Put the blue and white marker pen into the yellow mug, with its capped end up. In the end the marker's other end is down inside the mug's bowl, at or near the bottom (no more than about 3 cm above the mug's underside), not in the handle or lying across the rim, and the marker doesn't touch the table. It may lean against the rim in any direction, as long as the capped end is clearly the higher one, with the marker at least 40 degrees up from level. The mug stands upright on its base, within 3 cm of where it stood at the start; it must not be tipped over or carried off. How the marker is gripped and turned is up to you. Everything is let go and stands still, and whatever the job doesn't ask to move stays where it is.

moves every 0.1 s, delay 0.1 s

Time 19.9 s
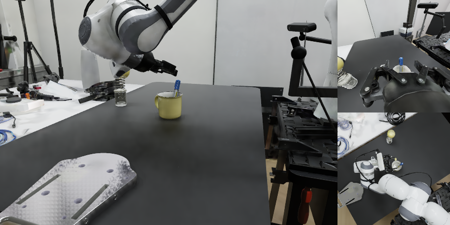C517 R501524469559539571576503435088e563441428

R504488497499500497500
R506493498499500496500
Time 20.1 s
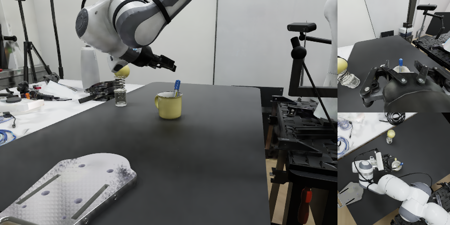C517 R501523469559539571576503435088e564440428

R506494498499500496500
R506494498499500497500
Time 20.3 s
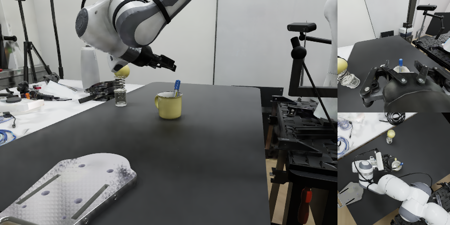C517 R501523469559538571576502435088e564440428

R504495497
R503496498
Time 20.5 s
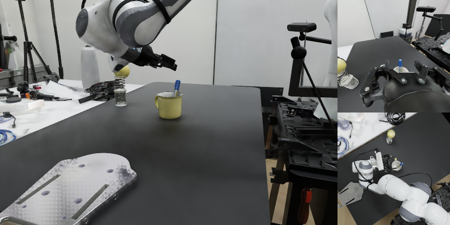C517 R502523469560538571576501435088e564440428

R502496498
R501497499
